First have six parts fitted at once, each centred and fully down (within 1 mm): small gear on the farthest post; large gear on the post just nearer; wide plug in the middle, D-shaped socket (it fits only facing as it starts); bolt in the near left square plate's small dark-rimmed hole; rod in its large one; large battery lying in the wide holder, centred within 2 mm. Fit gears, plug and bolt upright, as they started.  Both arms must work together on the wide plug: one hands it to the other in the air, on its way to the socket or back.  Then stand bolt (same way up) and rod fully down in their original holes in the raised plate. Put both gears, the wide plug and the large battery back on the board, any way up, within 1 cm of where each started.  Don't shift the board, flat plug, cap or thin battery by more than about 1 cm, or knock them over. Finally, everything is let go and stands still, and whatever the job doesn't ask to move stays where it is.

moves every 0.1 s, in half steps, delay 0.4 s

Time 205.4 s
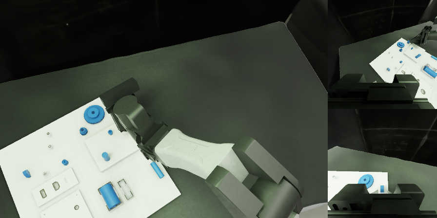C565 R467678333448544573582502558023 L391657272516564575598498481025

R485406484506502508500 L440496485
R480404472502502507500 L441496485503498503500
R482408455495504502500 L437498482504496501500
R479408452494504504500 L432498478504496501500
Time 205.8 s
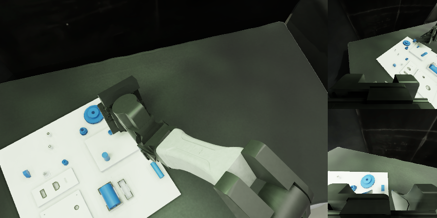C565 R468676330449548571582502558058 L382657266511565575599499487025

R471402449495504507500 L443500482502496501500
R473404446492506504500 L456498493
R476410453494506506500 L468496501504502501500
R471410449493506508500 L475498504
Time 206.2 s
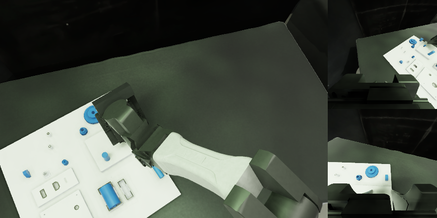C565 R469676320454560565581500558057 L372658261506566575600499493025

R475416444490506505500 L485498507
R473416450492506506500 L488498510
R466418447491506507500 L489498513
R468426442490508505500 L489498513
